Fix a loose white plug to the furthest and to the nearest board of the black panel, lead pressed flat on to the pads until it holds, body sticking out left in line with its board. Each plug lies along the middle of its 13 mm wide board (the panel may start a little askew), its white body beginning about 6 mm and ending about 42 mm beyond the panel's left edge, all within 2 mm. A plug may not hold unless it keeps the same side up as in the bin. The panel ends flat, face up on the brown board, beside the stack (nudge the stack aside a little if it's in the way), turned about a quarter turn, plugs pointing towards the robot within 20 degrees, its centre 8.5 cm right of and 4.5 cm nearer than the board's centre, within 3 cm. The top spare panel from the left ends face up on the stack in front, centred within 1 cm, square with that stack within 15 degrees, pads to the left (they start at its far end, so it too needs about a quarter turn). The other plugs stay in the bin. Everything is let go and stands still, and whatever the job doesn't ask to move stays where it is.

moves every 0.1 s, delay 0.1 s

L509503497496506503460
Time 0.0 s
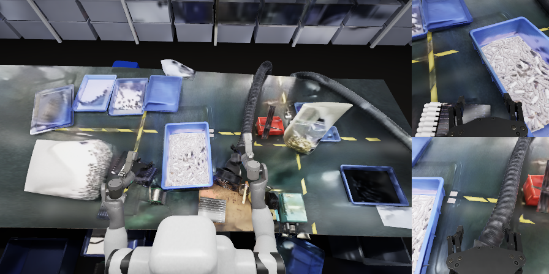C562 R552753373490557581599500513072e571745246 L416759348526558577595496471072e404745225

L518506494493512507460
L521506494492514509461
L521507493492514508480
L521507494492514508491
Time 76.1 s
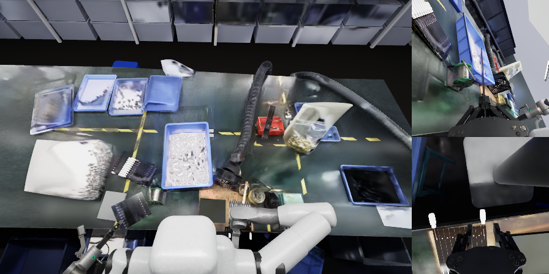C562 R539790257497597476401501515038e611687265 L399761269557517580544411487002e403700168

R513489532496511499500 L518490506502512505499
R514487534495513498500 L520490506503513506499e491500505
R512490532497511498500e501487501 L518490506503512505499e493501504
R509489531496512498500e498487505 L520489508503512505499
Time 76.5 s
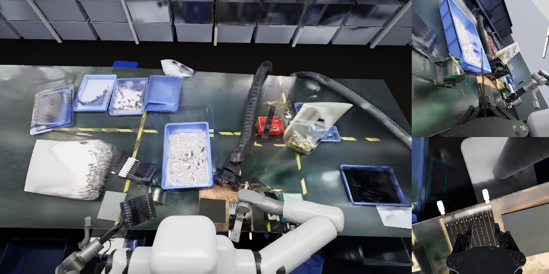C562 R544786268494595469405504531038e612683263 L407758271569520570548415477002e398699171

R510486532493515497500 L525489508503515506499
R507491526496510498500 L517492505502511504499
R501490524496510499500 L518494505502512505499
R498486523493514498500 L526494506503516507499
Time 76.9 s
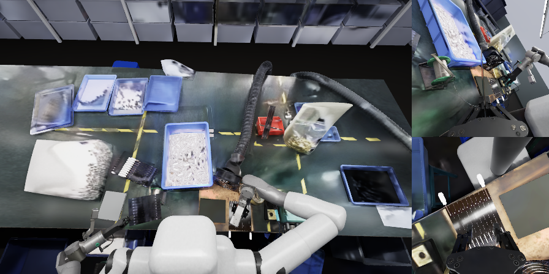C562 R547781276490591461412510547038e611679266 L415756273579525557549420466002e393698175

R494485528493516497500e488487518 L531492508504518507499
R490485525492516497500e485486520 L531494508504518507499
R487486521493516497500 L532496508504518507499
R481486517493517497500 L533497507503518507499
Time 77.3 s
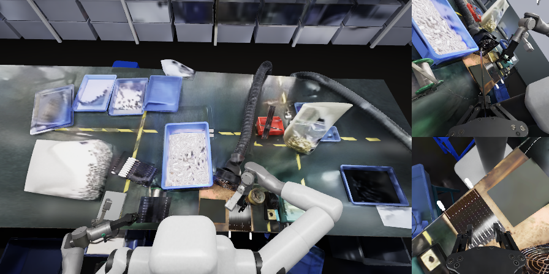C562 R543774285482586453427520565038e606676272 L427755276588531537547428450002e385698182

R474486512492516497500e484491518 L533499506503518507499
R469486509492516498500e481490519 L533500506503518507499
R483493505496509498500 L521499504502511504499
R482494502496507498500 L519500503502510504499
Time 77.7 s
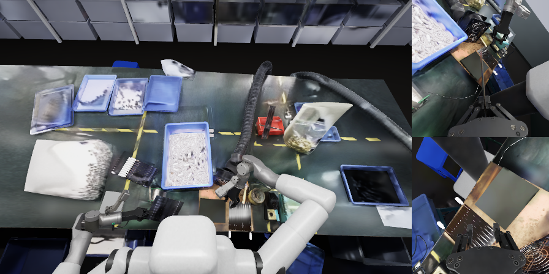C562 R532769289473582449442528576038e601674278 L439755278590539518541434437002e376697193

R472491499493511498500 L523503503502513505499e480492531
R473492500495510499500 L523500503502512504499e481490532
R473493499495510499500e486493511 L522502502502512504499
R468491498494511498500e484492513 L525503503502513505499
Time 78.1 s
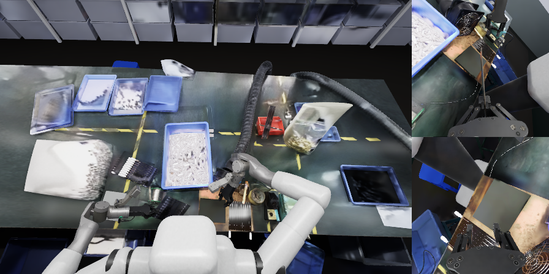C562 R520765289465577446455537582038e597673281 L447757279589545505535438430002e370694206

R474493499495509497500 L523501503502512505499
R471492499495510498500 L523501502502513504499
R467491499494512499500 L525502503502514505499
R470491498495510499500 L521503502502512506499
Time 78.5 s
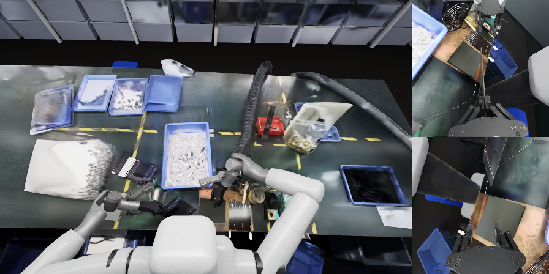C562 R508761289459574446471545584038e593672285 L457757281585551491526443422002e366686226

R471492497494510499500 L520504501502513506499
R467490496493511499500 L523504501501514505499
R471492497495509499500 L519506500501513506499
R481502494498504500500 L510504499500507503499
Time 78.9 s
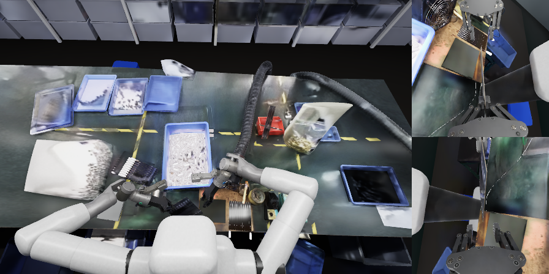C562 R497758288452570447483552584038e590674287 L465759282580557480518447417002e367672248

R488510489 L503501499
R490513487
R492510489 L501498499e497507494
R493508491 L501498499e497508493
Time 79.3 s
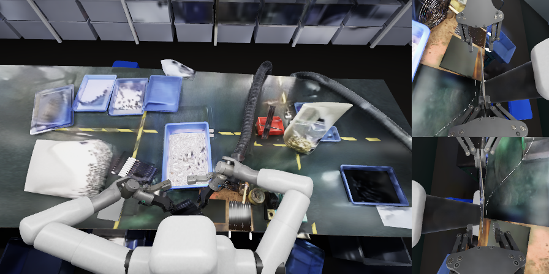C562 R492762285451570448485552584038e588677289 L466759282577559477515447416002e369670254

R496505495 L502499499
R496504495 L501500499
R496504496
R495504495
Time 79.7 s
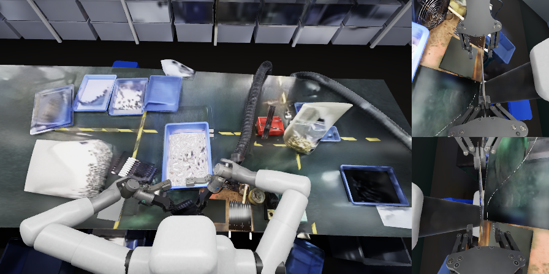C562 R491764283451570448485553584038e587679289 L467759282578558477515447417002e369671253

R495504495
R495505494 Le497506494
R496504495 Le497506494
R498501497
